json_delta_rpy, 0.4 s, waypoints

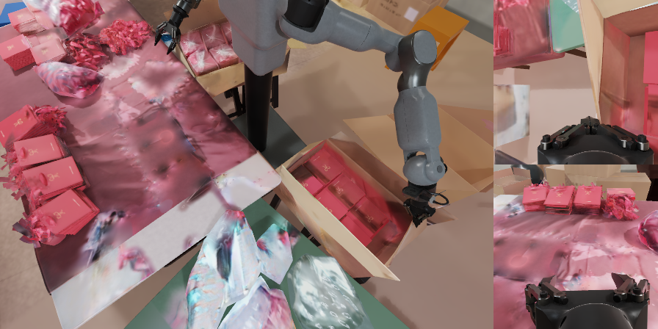R 301 -337 492, 80 20 -56, 24 -97 0, 89. L -115 881 337, 1 54 -84, 13 -84 -53, 0. Camera 502 707 1284, -22 -37 -90, -83 55 -2

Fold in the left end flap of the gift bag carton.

{"left": {"position": {"x": 11.4, "y": -49.0, "z": -32.9}, "rotation": {"roll": 3.0, "pitch": 4.1, "yaw": -4.0}}}
